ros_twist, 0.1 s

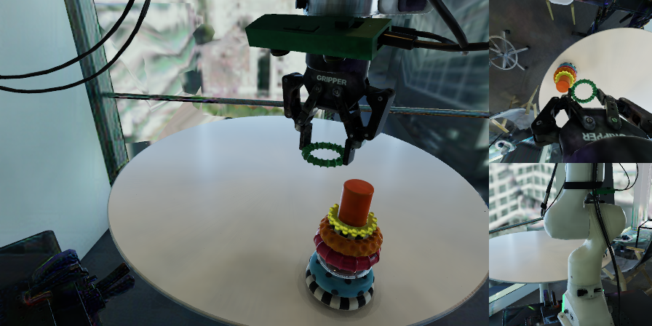R 523 -199 229, 2 0 -100, -16 99 0, 63. Camera 191 -426 417, 56 68 -47, 77 -63 0

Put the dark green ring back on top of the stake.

twist: {linear: {x: 0.011, y: -0.074, z: -0.004}, angular: {x: 0.00, y: 0.00, z: 0.00}}
gripper: {position: 0.022}
